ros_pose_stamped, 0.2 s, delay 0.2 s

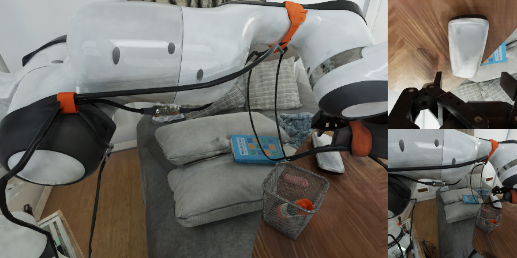R 695 -387 65, 47 34 -82, -47 88 9, 85. Camera 128 -518 404, 54 66 -52, 75 -66 -7
pose: {position: {x: 0.6949, y: -0.3866, z: 0.0654}, orientation: {x: -0.217, y: 0.928, z: 0.116, w: 0.279}}
gripper: {position: 0.0846}

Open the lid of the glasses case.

pose: {position: {x: 0.7025, y: -0.3815, z: 0.0429}, orientation: {x: -0.212, y: 0.930, z: 0.154, w: 0.257}}
gripper: {position: 0.0841}
